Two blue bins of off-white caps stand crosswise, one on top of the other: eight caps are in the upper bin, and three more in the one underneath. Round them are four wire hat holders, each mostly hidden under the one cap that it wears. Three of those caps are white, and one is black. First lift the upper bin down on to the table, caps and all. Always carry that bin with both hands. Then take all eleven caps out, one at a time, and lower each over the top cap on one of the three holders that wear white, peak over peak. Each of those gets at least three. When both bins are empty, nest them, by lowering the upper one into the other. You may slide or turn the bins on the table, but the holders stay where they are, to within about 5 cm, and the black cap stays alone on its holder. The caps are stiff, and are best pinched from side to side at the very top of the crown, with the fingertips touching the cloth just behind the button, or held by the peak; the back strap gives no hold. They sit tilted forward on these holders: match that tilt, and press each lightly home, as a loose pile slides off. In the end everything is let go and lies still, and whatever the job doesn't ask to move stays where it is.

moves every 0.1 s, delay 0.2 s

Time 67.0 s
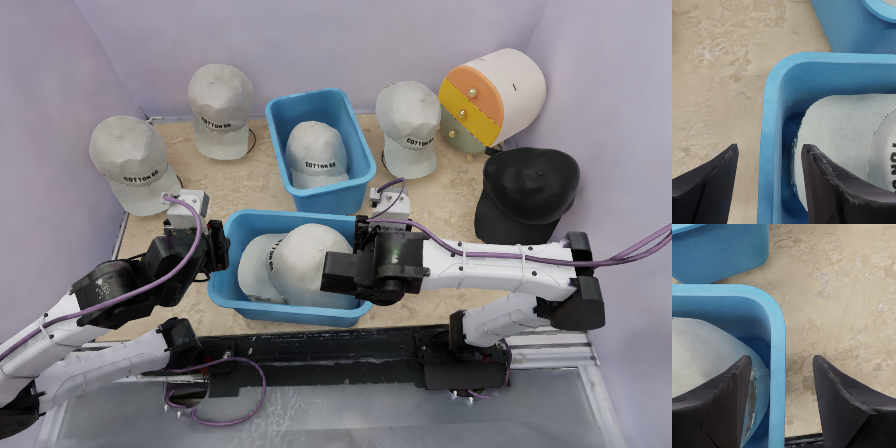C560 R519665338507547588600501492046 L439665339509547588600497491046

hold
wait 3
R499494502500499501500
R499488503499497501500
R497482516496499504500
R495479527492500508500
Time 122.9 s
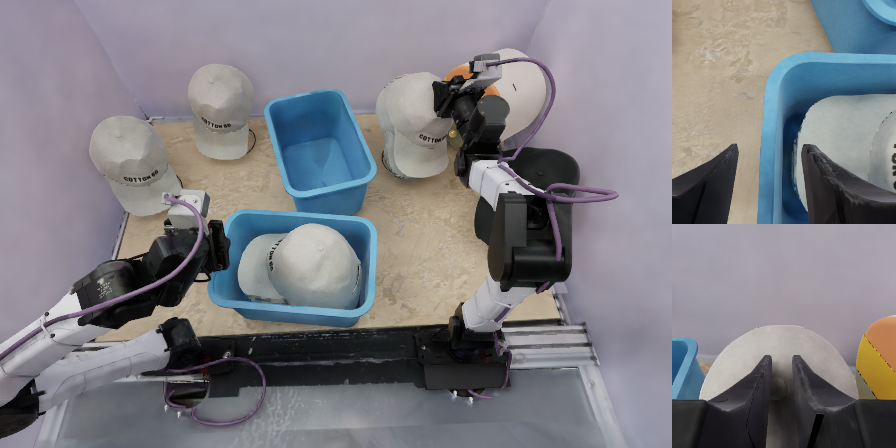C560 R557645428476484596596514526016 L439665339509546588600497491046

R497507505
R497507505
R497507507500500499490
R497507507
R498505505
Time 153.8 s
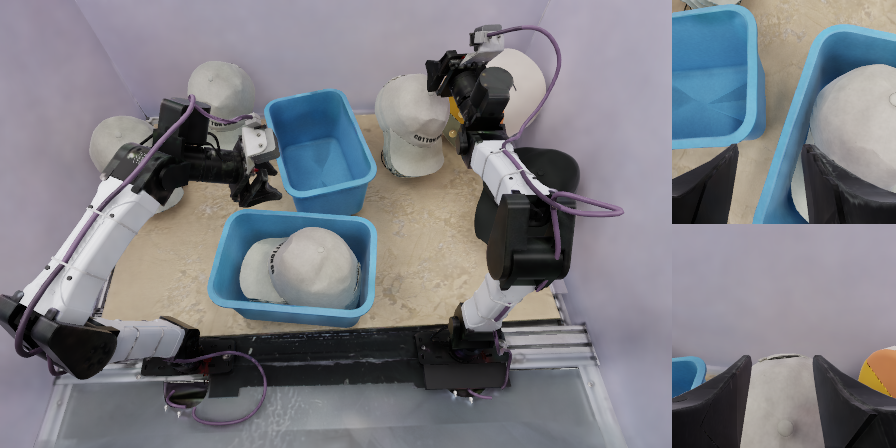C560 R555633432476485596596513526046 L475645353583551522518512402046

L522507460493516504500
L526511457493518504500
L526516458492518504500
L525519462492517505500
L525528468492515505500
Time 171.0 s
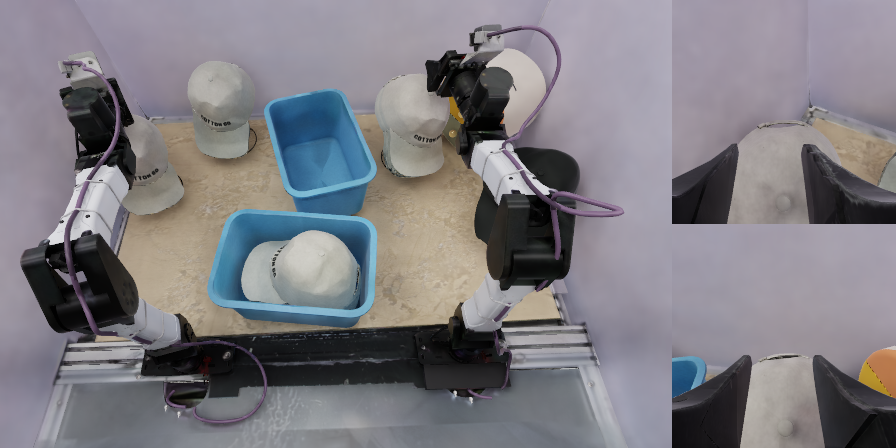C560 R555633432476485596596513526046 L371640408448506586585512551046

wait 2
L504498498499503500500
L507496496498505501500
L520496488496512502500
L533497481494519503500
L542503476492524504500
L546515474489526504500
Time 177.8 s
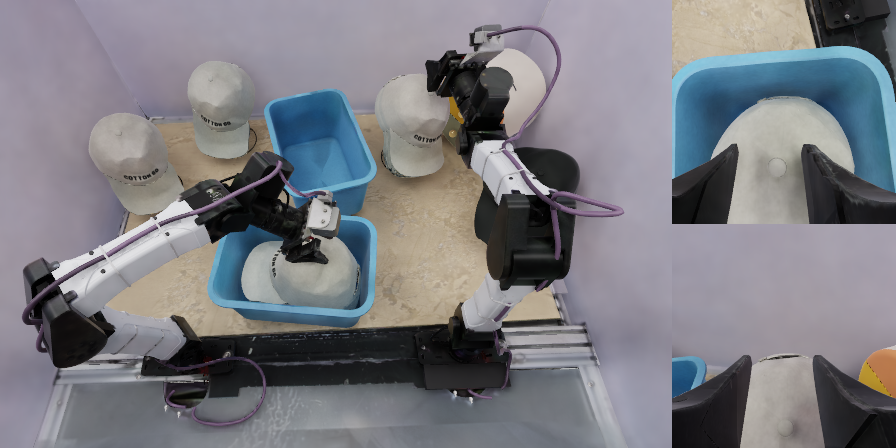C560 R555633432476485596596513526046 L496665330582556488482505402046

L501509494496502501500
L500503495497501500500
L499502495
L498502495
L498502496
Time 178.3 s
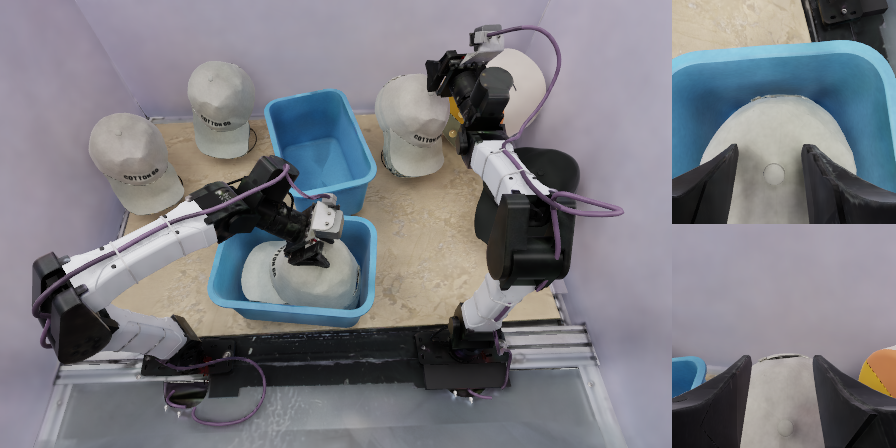C560 R555633432476485596596513526046 L497669330581557486481502402046

L497502497
L497502498
L497501498
L497501498
L497501498
L497501498
L497501498
L497501499
L498502499
L498502499
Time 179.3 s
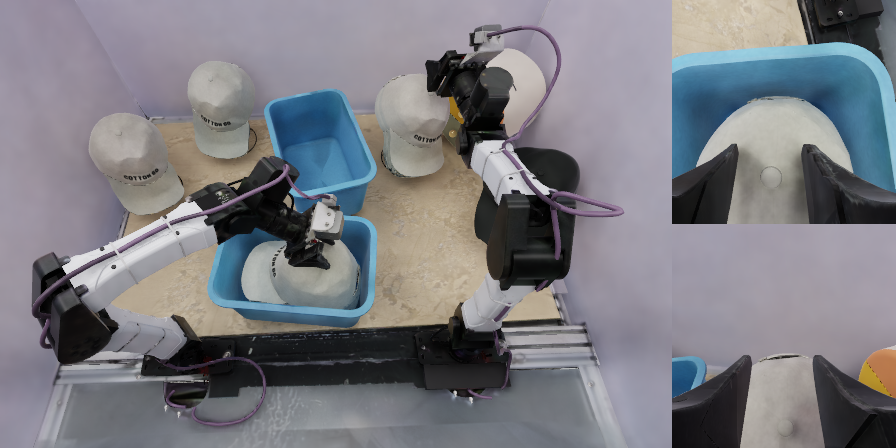C560 R555633432476485596596513526046 L497668329581557485481501402046

L498502499
L498502500
hold
L499501500500500501460
L499501500500500501460
L500501500500500501467
L500501502501500501485
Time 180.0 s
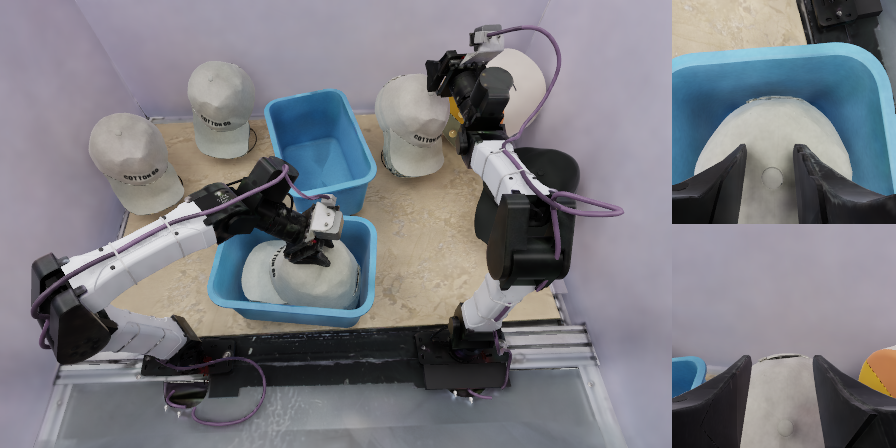C560 R555633432476485596596513526046 L497668328581557484481500402016

L500501502501500501485
L500501502501500501485
L503497504
L506493505
L507482506501499500490
L508472506
L507458505502498498490
L507448505502497497490
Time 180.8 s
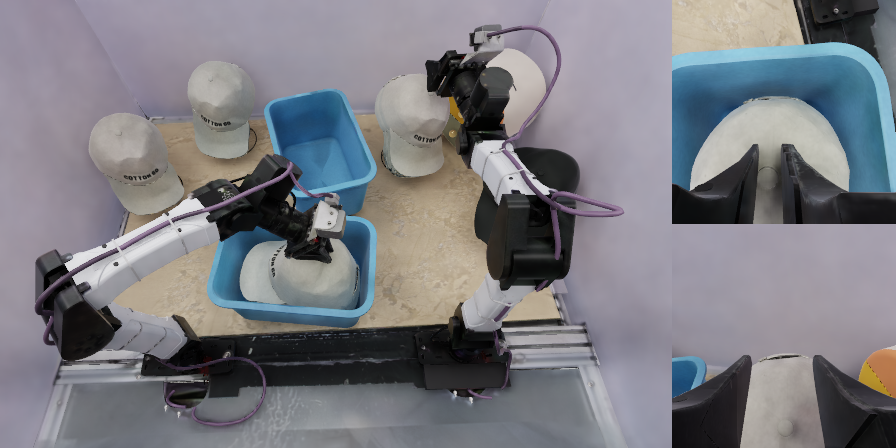C560 R555633432476485596596513526046 L497668328579559483481498402016

L507438505503497496490
L507433506503497495490
L507429506504498495490
L507428505503498496490
L506448504503498496490
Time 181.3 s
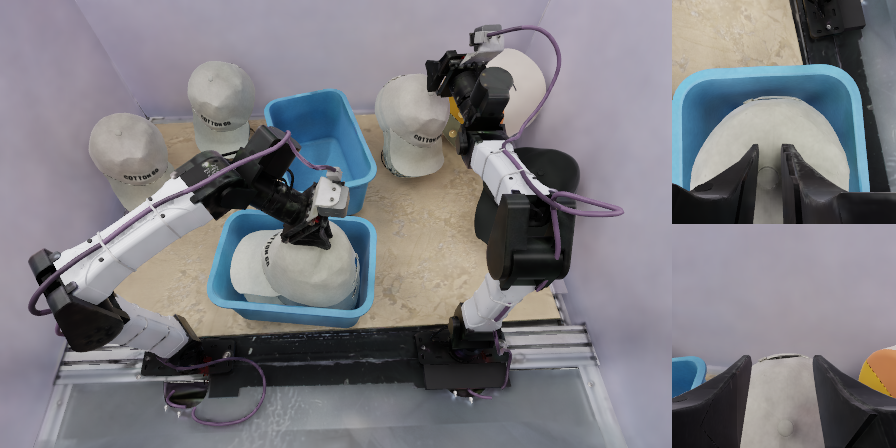C560 R555633432476485596596513526046 L497648329579560485484497401016

L504470503502499497490
L502489502502499497490
L505489504503499496490
L509486507505499493490
L510485508506500492490
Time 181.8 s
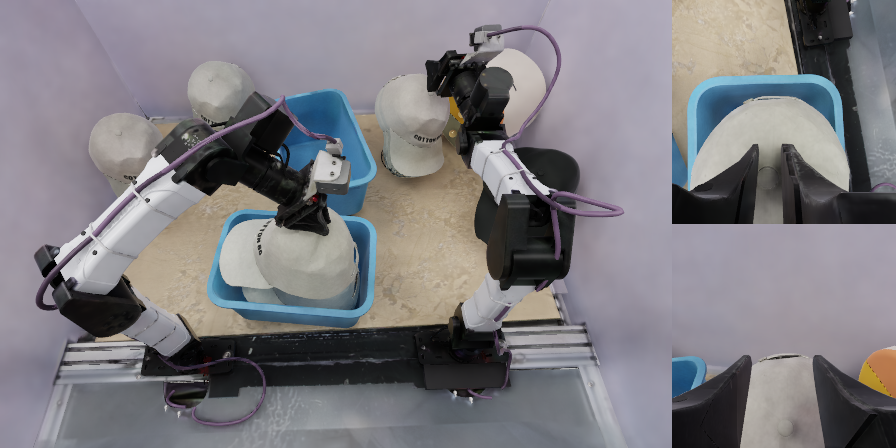C560 R555633432476485596596513526046 L496639328577562484485494401016

L511484508506500492490
L510485508506500492490
L509486507505500493490
L507489505504500495490
L504492503503500497490
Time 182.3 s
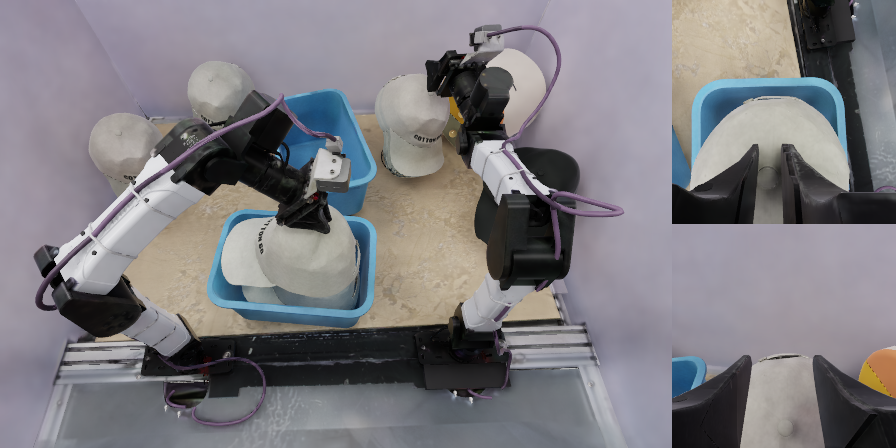C560 R555633432476485596596513526046 L497637329579560486485496401016

L502496501
hold
L500502500
L499502500
L499503500
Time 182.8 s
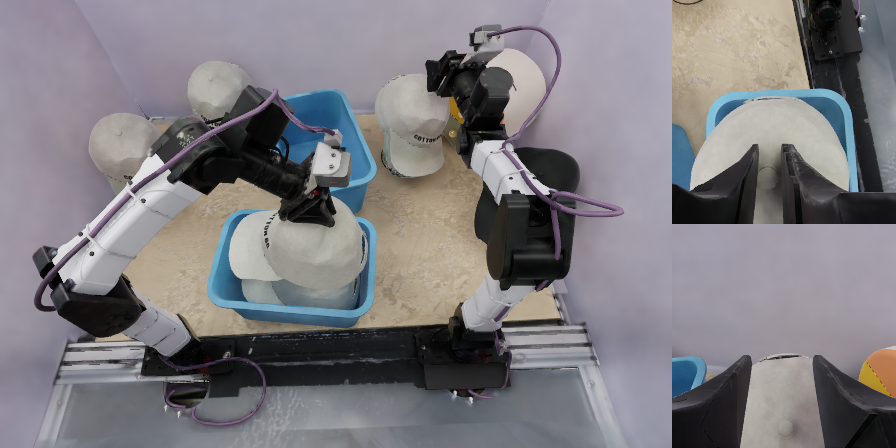C560 R555633432476485596596513526046 L499635330581558488485501401016

L499502500
L499502499
L499502499
L499502499
L499502499
L499502499
L497496502500498500490
L494491506500496499490
L485485516502491497490
L477481526503487495490
L473481530503486495490
L469480532505485494490
L469480531505485493490
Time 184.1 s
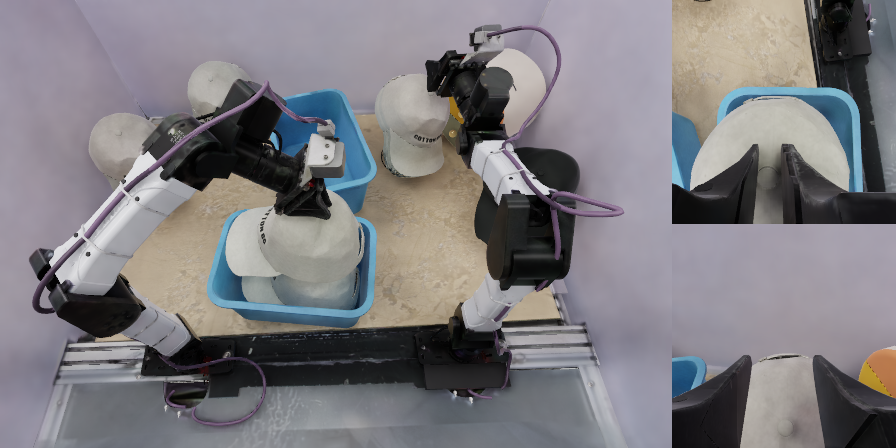C560 R555633432476485596596513526046 L496632334582556495492502400016

L468481533506485492490
L477486524505489493490
L479489524504490494490
L479491526504490493490
L474490533504487492490
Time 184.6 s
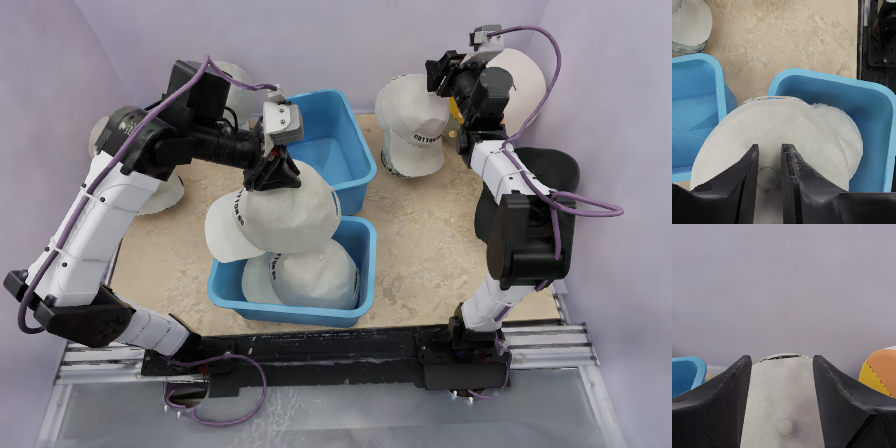C560 R555633432476485596596513526046 L484627346584552514512507401016

L478491526504490493490
L480487523505491492490
L480487524506492492490
L474488531506489491490
L479489525505491493490
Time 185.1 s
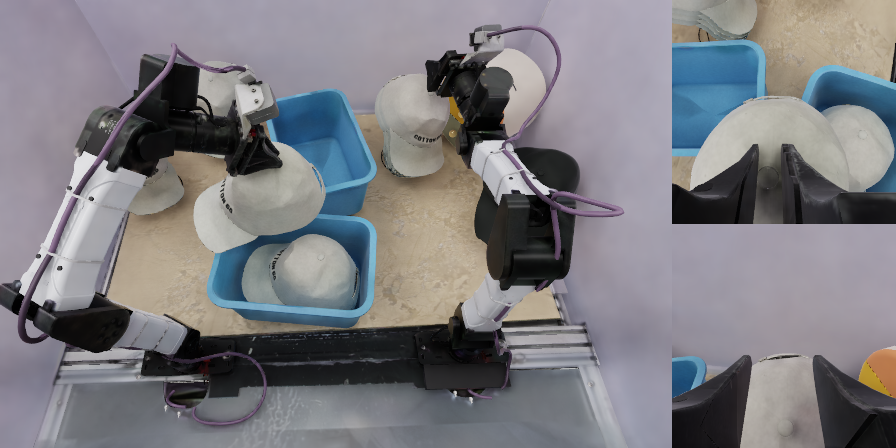C560 R555633432476485596596513526046 L474625357583547531529510405016

L481489525505492492490
L480488526506492492490
L474488532506489491490
L479489526506491493490
L481488525507492493490
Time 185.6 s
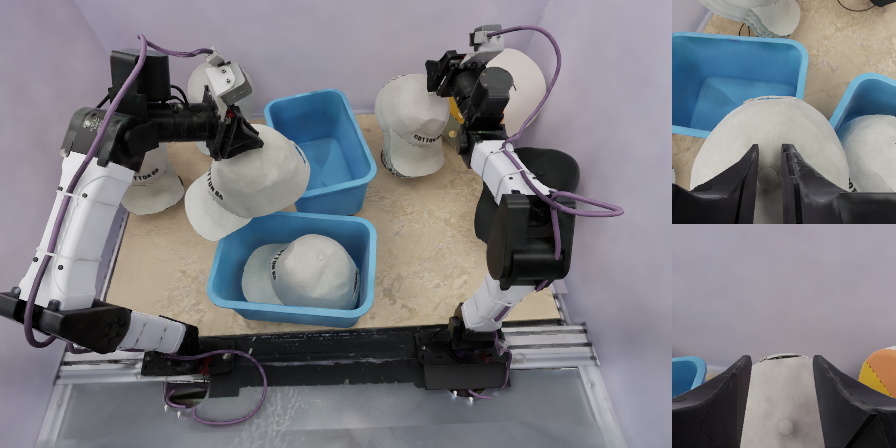C560 R555633432476485596596513526046 L465624368580541544543511411016

L480488527507491493490
L473488534507488492490
L479490527506491493490
L480490529507491494490
L479492532507490494490
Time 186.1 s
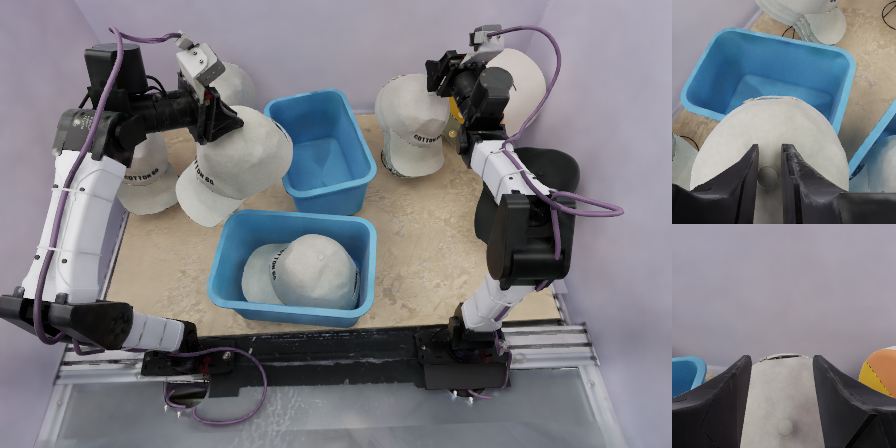C560 R555633432476485596596513526046 L454621379573533559559513420016

L473494539507487494490
L478497533505489495490
L477498537505488495490
L476498539506487495490
L470497545507484495490
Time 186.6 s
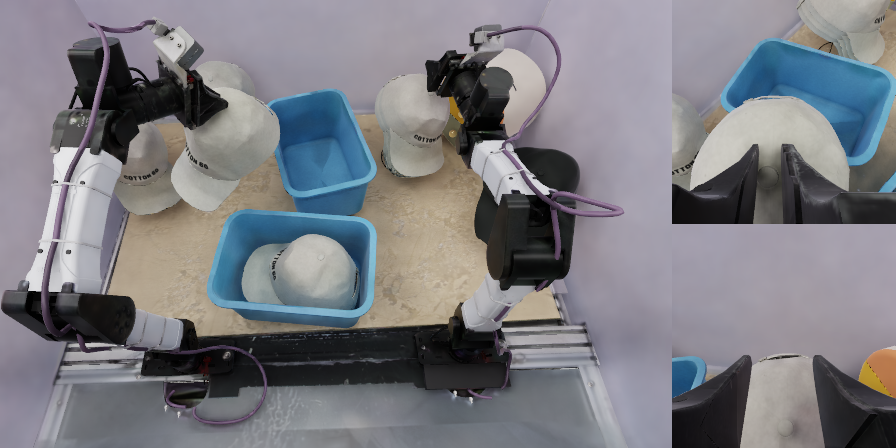C560 R555633432476485596596513526046 L447620388568527568568513428016

L474498537506487496490
L475499538506486496490
L474499540507485497490
L471500546507483496490
L474500538506486497490
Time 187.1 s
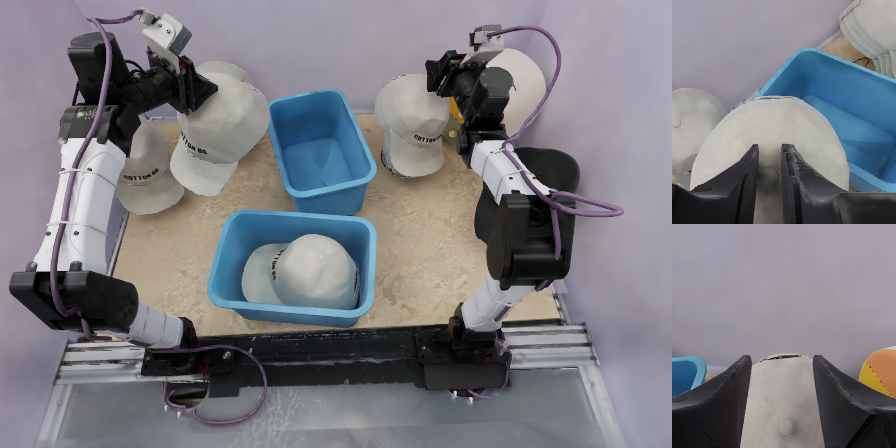C560 R555633432476485596596513526046 L440620401558520579578512439016

L474502539506485497490
L475501540507484498490
L473501545509482498490
L477501537507485498490
L478502537508484498490
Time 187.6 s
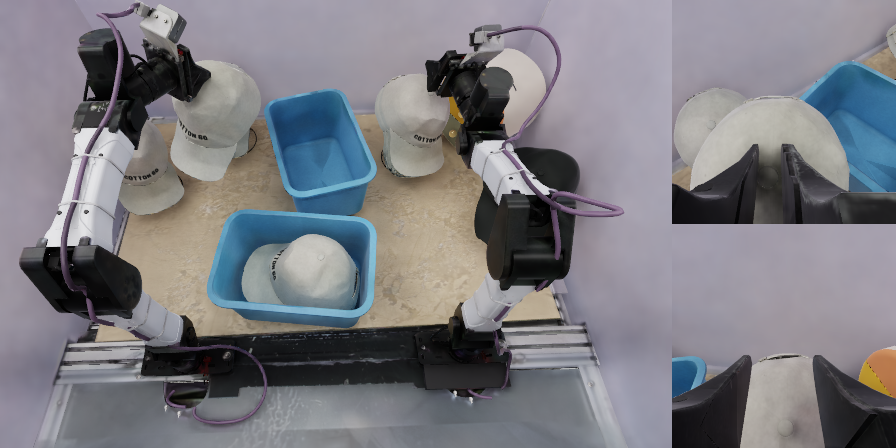C560 R555633432476485596596513526046 L433623414545516588587512453016

L478501538509483497490
L477501543511481497490
L478512545510480496490
L481518544510479496490
L485518539510480496490
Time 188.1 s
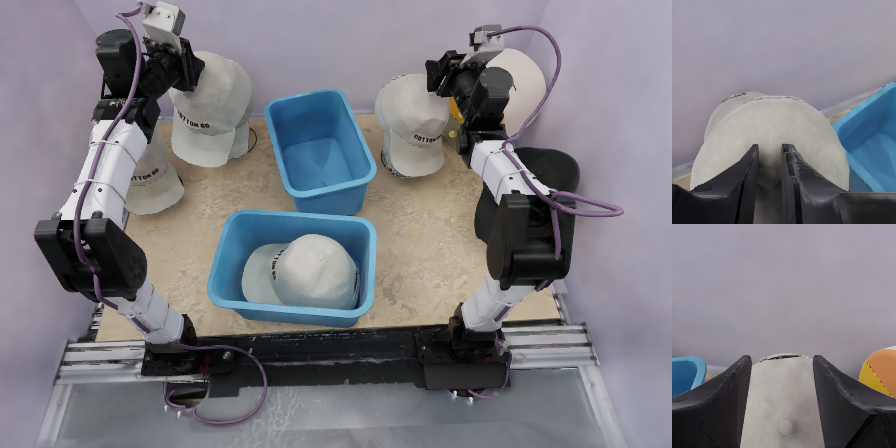C560 R555633432476485596596513526046 L425629429528512595595512471016

L488518535510484496490
L488519533509488496490
L489513525509491497490
L491514522507493498490
L493513519506495498490
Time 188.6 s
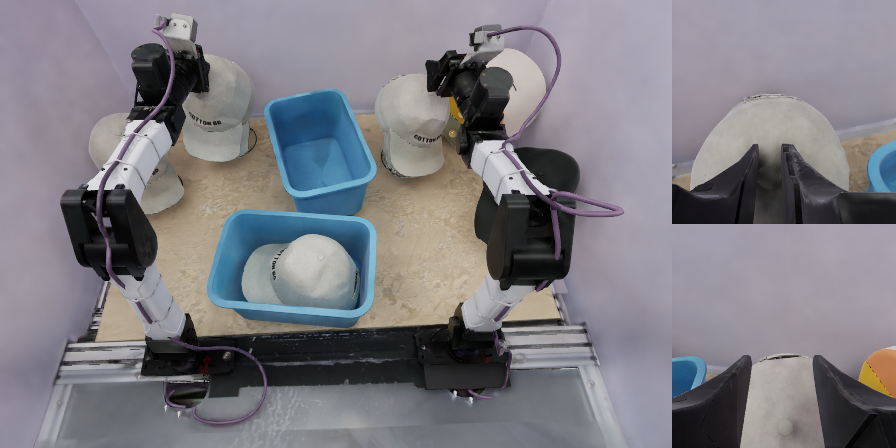C560 R555633432476485596596513526046 L422641442513508599599510486016

L495512518506496498490
L496511516505497498490
L497509512505497499490
L497507510504498499490
L497506508504498500490
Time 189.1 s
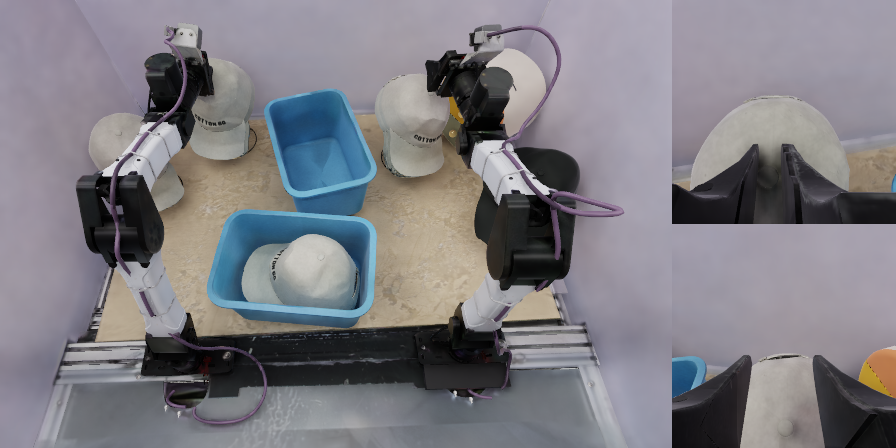C560 R555633432476485596596513526046 L421648447510506599599509490016

L497506508503498500490
L497506507503498500490
L497507507503497500490
L497508507502497500490
L498507506502498500490
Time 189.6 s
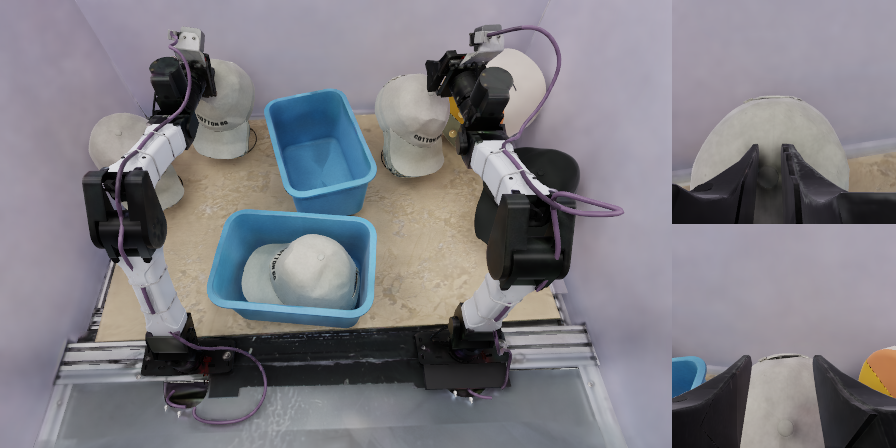C560 R555633432476485596596513526046 L421650450509504599599509490016

L498505504
L497503502
L497503502
L497503502
L497503502
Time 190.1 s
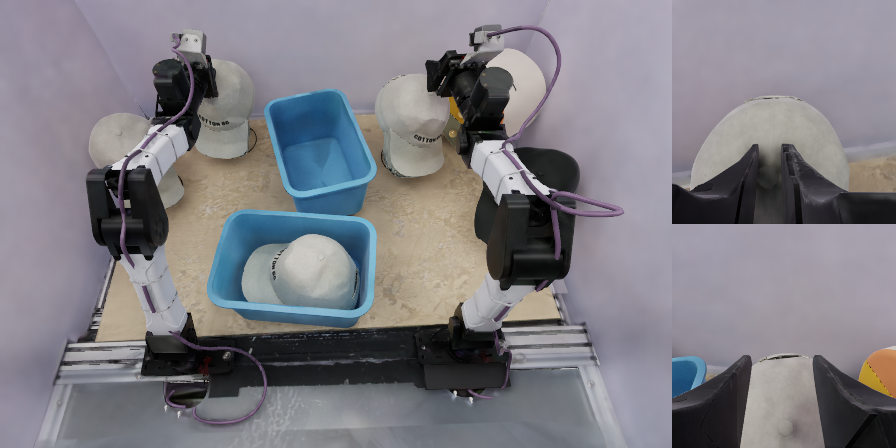C560 R555633432476485596596513526046 L421652451509503600599509491016

L498502501
hold
hold
hold
hold
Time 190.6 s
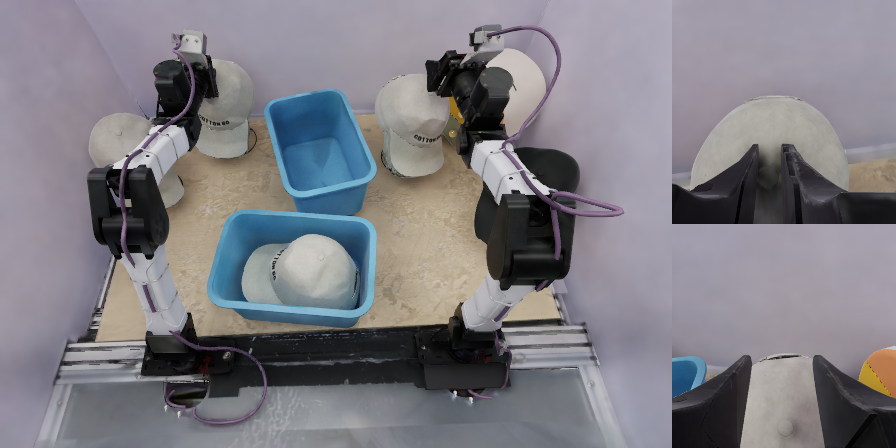C560 R555633432476485596596513526046 L421652451508502600599509491016

hold
hold
hold
L499501499500499501531
L499501500500499501531
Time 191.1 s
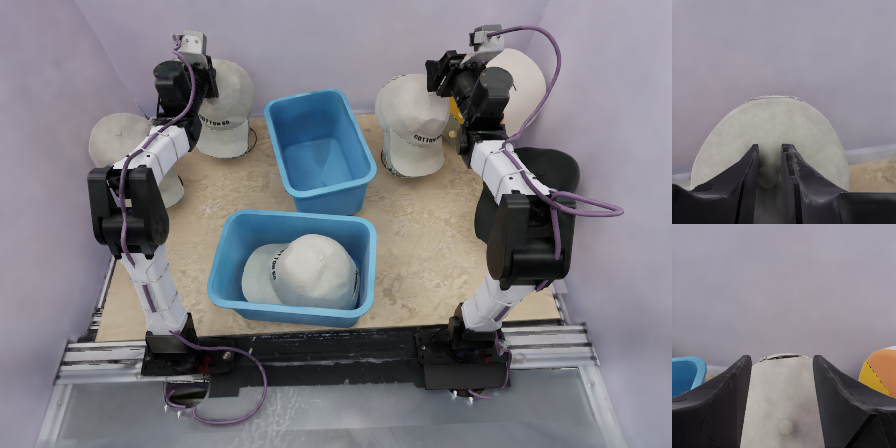C560 R555633432476485596596513526046 L421652451508502600599509492016

L499501500499500501528
hold
L502501499
hold
hold
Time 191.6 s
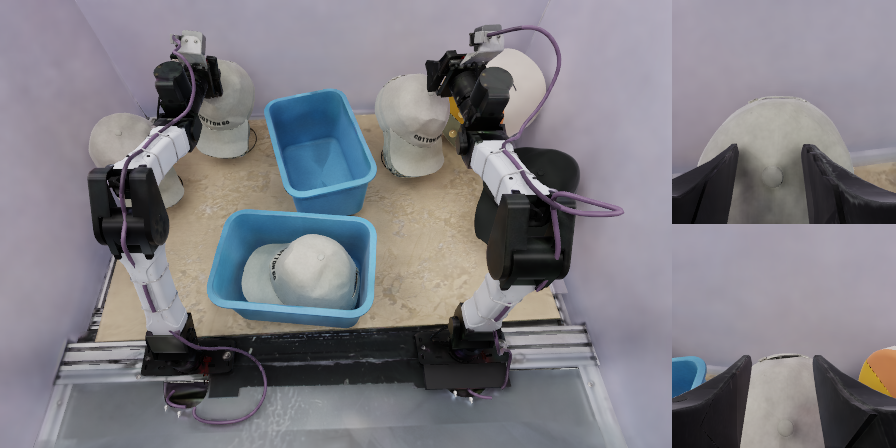C560 R555633432476485596596513526046 L420652451506501600599509494046

L501496499
L501492499
L501480499
L502467499
L502452499
L502440498
L502453497
L502471496
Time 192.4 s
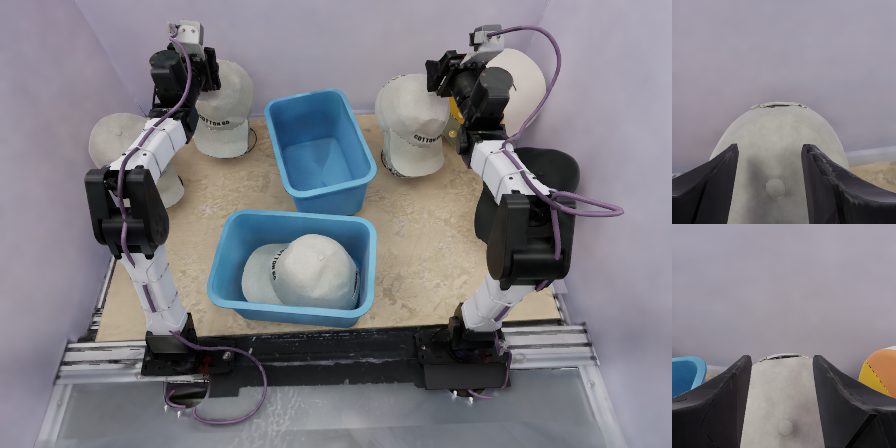C560 R555633432476485596596513526046 L420646452506504600599510493046

L502489496
L502492496
L502487497
L502484497504501500500
L502483498504501499500
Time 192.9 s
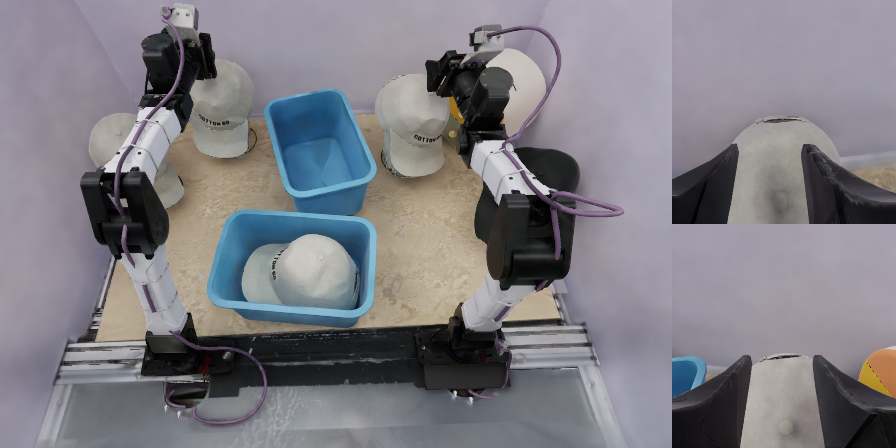C560 R555633432476485596596513526046 L420640452506505600599510493046

L502483498504501499500
L501484498504500500500
L501487498503500500500
L500490498
L500491498
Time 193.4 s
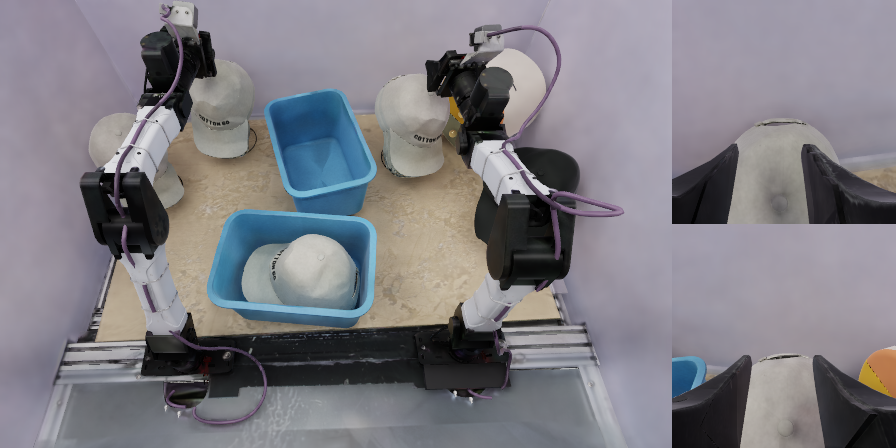C560 R555633432476485596596513526046 L420639452507504600599510493046

L500492498
L500495499
hold
hold
L501502501
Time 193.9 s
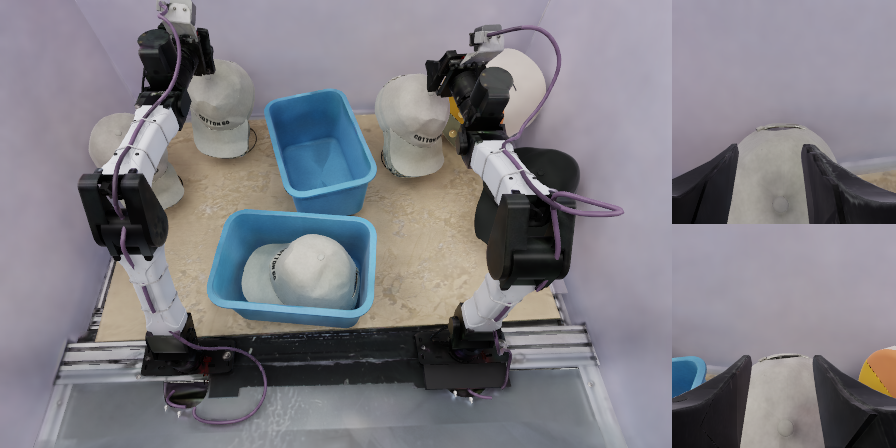C560 R555633432476485596596513526046 L420636451507502600599510493046

L501502501
L500502501
L499502501
L499502501
L499502501
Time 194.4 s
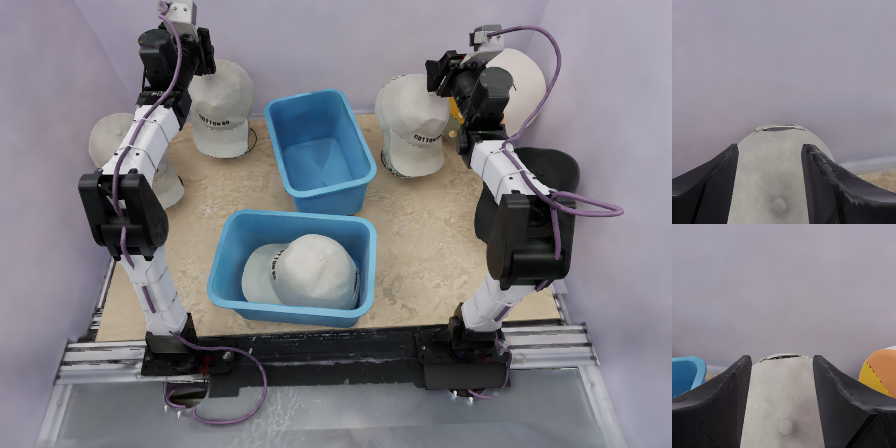C560 R555633432476485596596513526046 L421636451507502600599510493046

L499502501
L499502501
L501501495499502500500
L504499490498504501500
L511502476497509503500
L517505463495513504500
L519510460493514505500
L522511459493515505500
L524519459491517505500
L527531457488518506500
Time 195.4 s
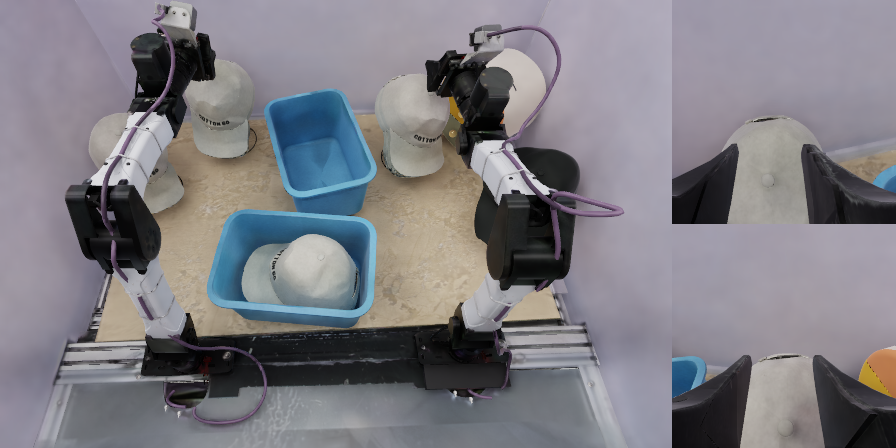C560 R555633432476485596596513526046 L424632442516502599598513484046

L528534455487519506500
L528534454487519507500
L528533453487519506500
L528533452487519506500
L528534452486519506500
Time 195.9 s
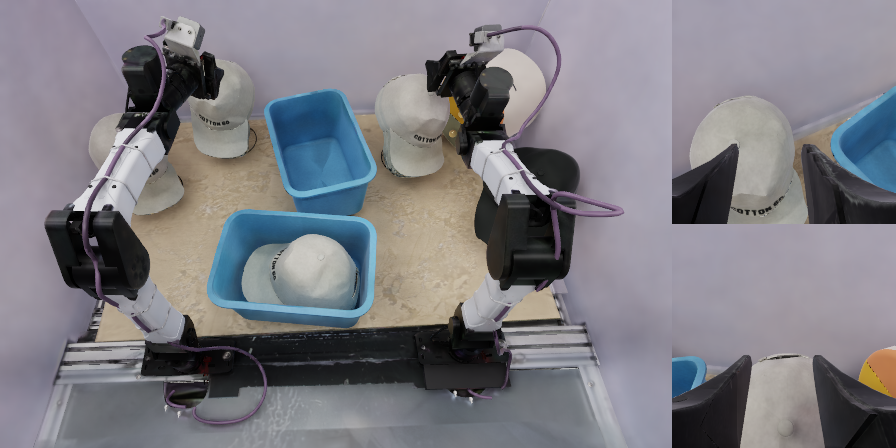C560 R555633432476485596596513526046 L432633427533509594592518466046

L528536451486519507500
L521534464487515505500
L521536463487515505500
L521537462487515505500
L524540454485517506500
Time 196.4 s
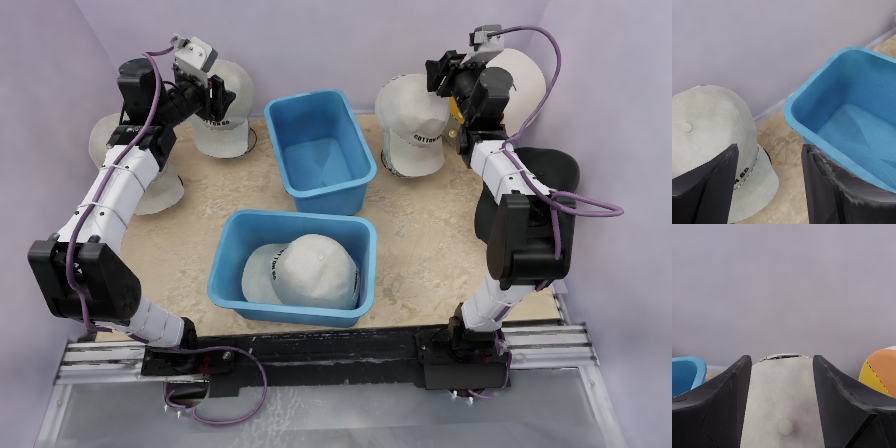C560 R555633432476485596596513526046 L442635411550516585582522447046

L520534463487514505500
L519530461488515505500
L520533459487515505500
L523538452485517506500
L519535461486514504500
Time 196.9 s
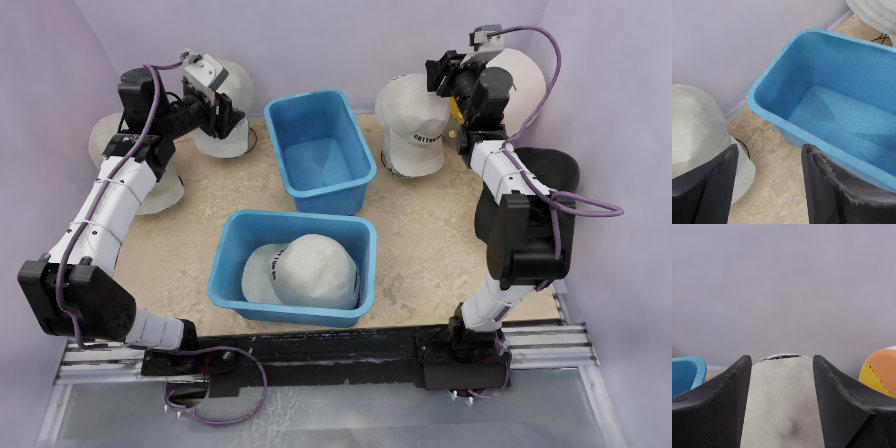C560 R555633432476485596596513526046 L448637400560523577573523436046

L519533460486514505500
L519534458486515505500
L523537451485517506500
L518534460486514505500
L517532459486514505500
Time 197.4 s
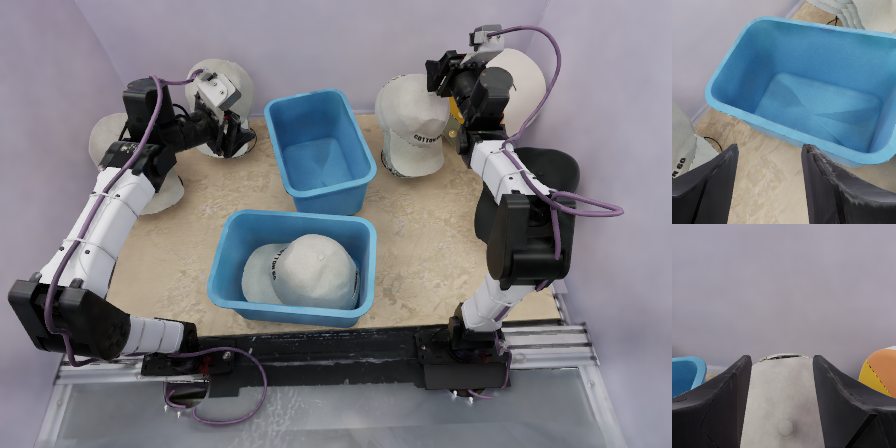C560 R555633432476485596596513526046 L456640386571531564560523423046

L518532457486515505500
L522533450485517506500
L517530458487514505500
L516530457486514505500
L516532456486515506500
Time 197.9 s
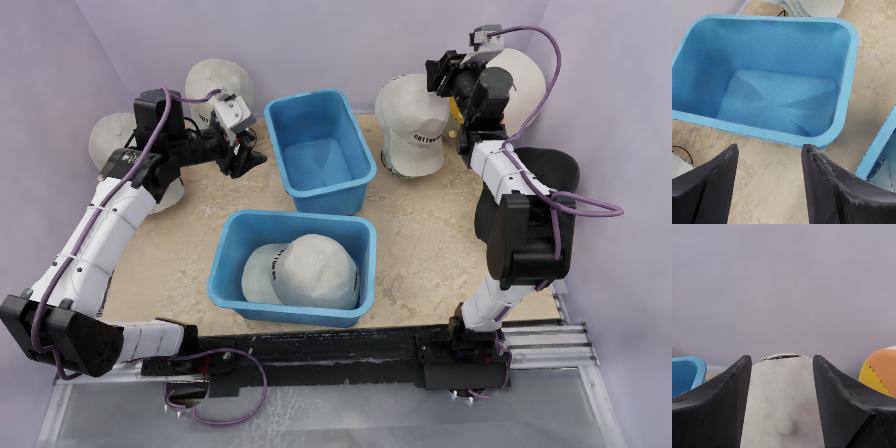C560 R555633432476485596596513526046 L463642375577536552547522415046

L521533450485517507500
L516530458486514506500
L515529458486514506500
L515529456486514506500
L520529450486517507500
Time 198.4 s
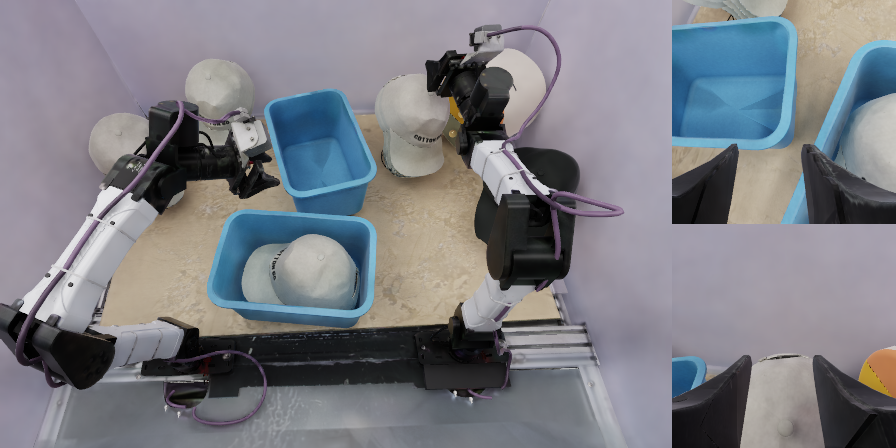C560 R555633432476485596596513526046 L470644363583542538532521408046

L522529446486519508500
L520531447486518508500
L518531449486517509500
L518534452486517509500
L518537453486518510500
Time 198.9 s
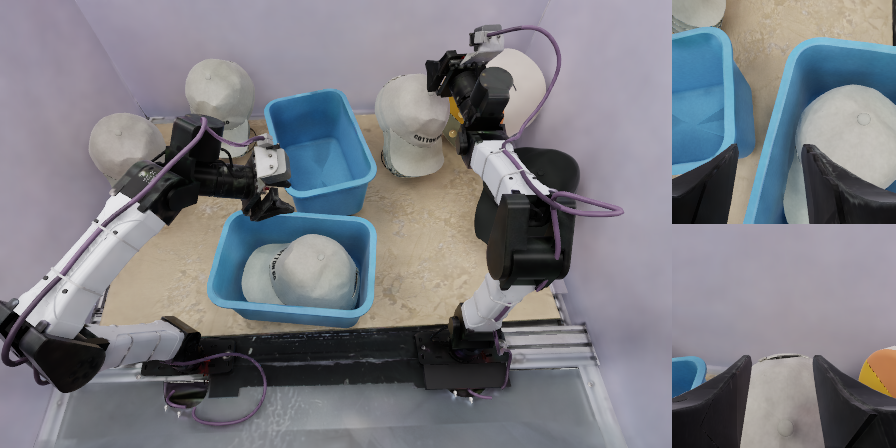C560 R555633432476485596596513526046 L481648346586548517510517402046

L517540457486517510500
L517549463486516511500
L515555470486514511500
L513554475487512510500
L510543481489509508500
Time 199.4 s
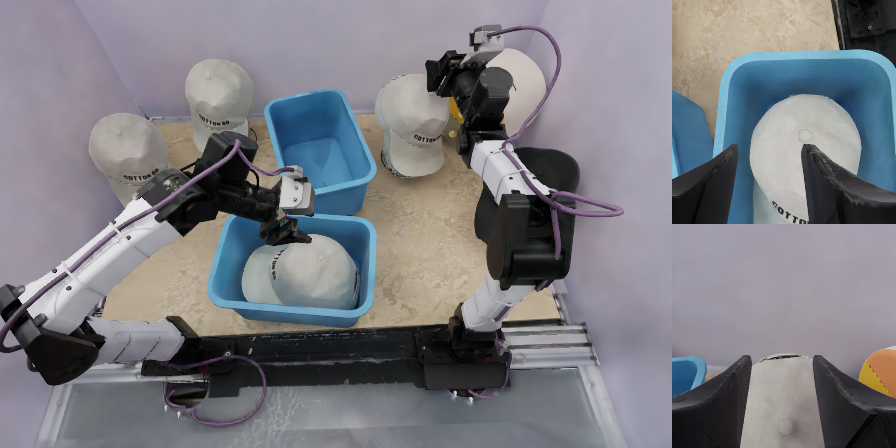C560 R555633432476485596596513526046 L489655333584554497489511401046

L509535486491507505500
L508531489493505504500
L506533490493503503500
L505533490493503504500
L504531491492502504500
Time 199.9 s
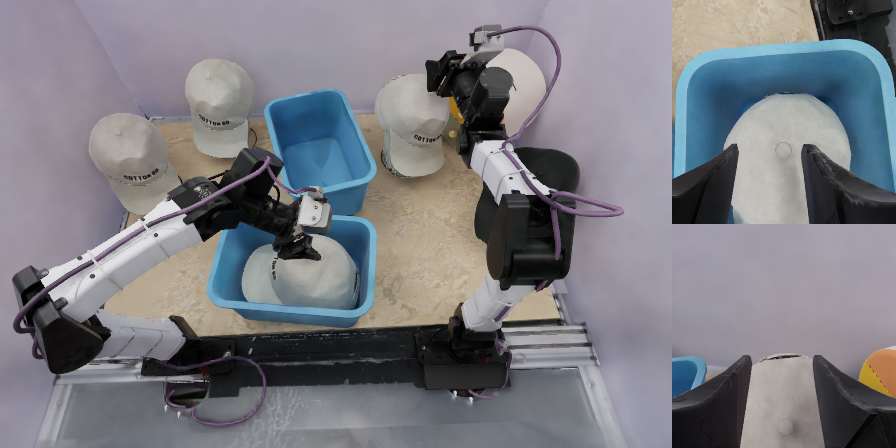C560 R555633432476485596596513526046 L493662331582556490483507402046

L504527493493501504500
L503528493492501504500
L502529492492501505500
L501529492491500506500
L500526492491500506500
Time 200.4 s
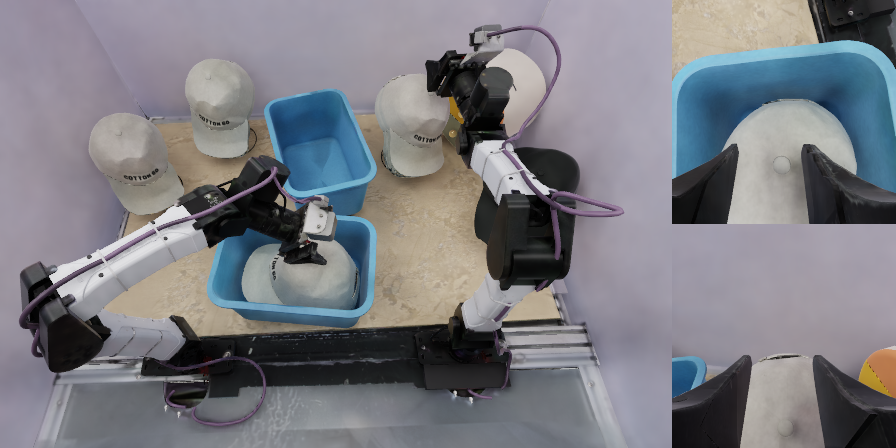C560 R555633432476485596596513526046 L496666330583555489481509402046

L498525492491500506500
L497524493491500506500
L496524492491500507500
L496524492491500507500
L495524492491500507500
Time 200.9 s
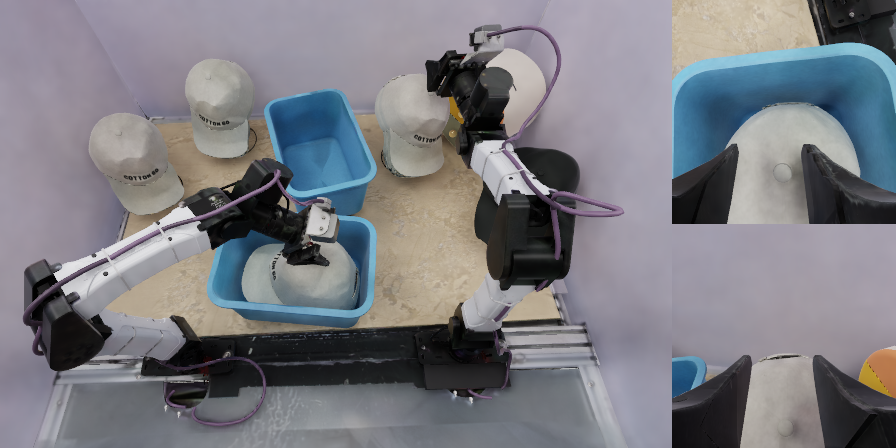C560 R555633432476485596596513526046 L497667330583554489481510402046

L495521492492500506500
L496513493494500504500
L497505494496500502500
L498502495497500501500
L498502495497501501500
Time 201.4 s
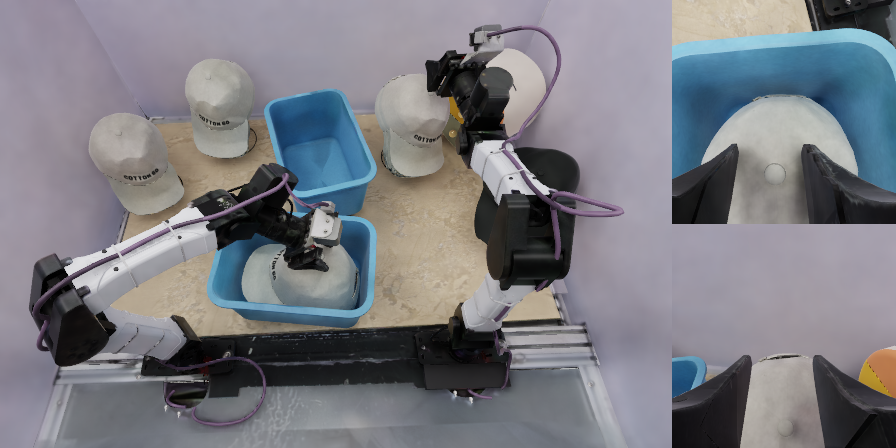C560 R555633432476485596596513526046 L496673329581557487481503402046

L498502495
L498502495
L498502496
L498503498
L497503499
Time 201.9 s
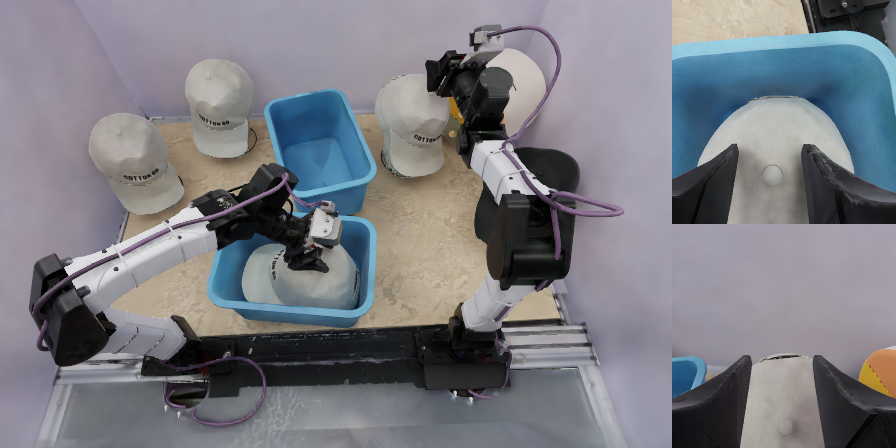C560 R555633432476485596596513526046 L496672328581557485481502402046

L498503499
L498503499
L498503500
L498503501
L498503502
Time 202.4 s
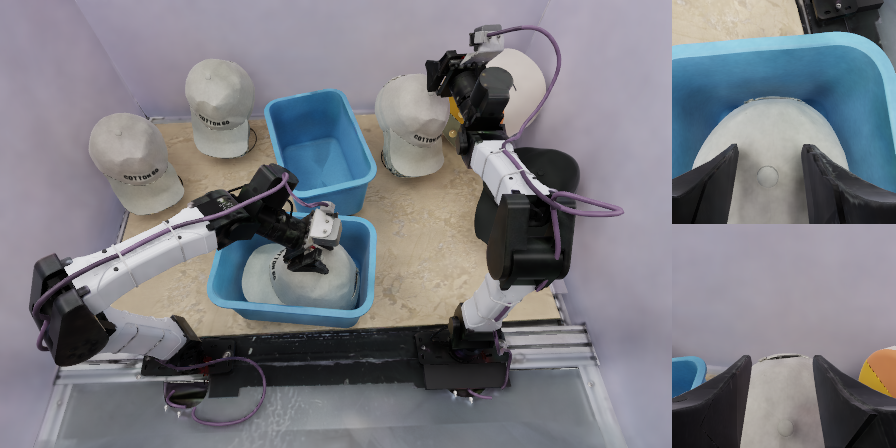C560 R555633432476485596596513526046 L496672328581557484480501402046

L498502502
L498502502
L498502502
L499502502
L499502502
L499502502
L499501502
L499501501
L500501501
hold
L499501501
L499501502
L499501502
hold
L500501501501499501460
L500501500501499501460
L500501499500499501467
L500500499499499500485
L500500499499500500485
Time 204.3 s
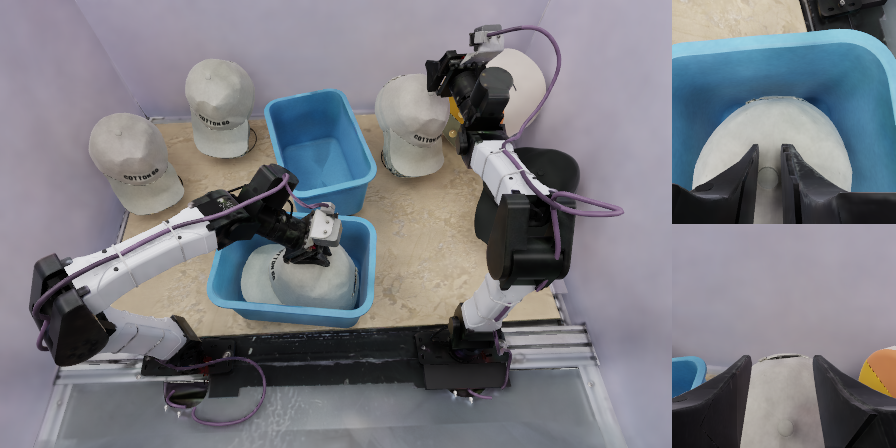C560 R555633432476485596596513526046 L496673328580557485480502402016

L500500499499500500485
L503496501
L505493502
L507482503499499500490
L508471504
L507456504500498499490
L507443502501498496490
L508430501502499494490
